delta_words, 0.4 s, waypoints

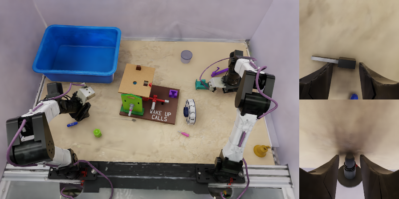R 465 950 581, 22 98 5, -15 -2 99, 34. L -293 937 436, 47 77 43, 66 1 -75, 44. Camera 963, 1 88 47, 100 -2 0

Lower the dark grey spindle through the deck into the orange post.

R right 1 up 2 away 2 tipaway 0 open 1 L right 0 tipaway 0 open 1
